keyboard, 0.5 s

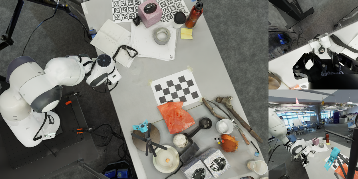R -153 1437 327, 1 100 -1, 11 1 99, 58. Camera 1465, -1 99 17, 100 1 0

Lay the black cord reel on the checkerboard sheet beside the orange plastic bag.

> x40
